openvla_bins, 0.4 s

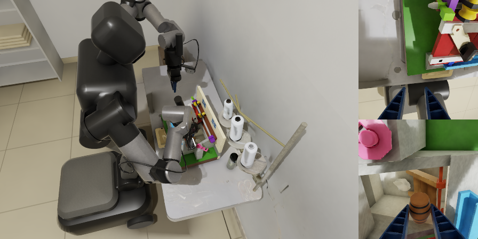R 56 91 1159, 24 44 87, -92 38 6, 29. L -30 -168 1190, 4 77 64, 28 60 -75, 25. Camera 1085, 0 -59 -80

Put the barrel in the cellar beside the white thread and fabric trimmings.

129 130 131 128 128 128 0 128 128 128 128 128 128 63
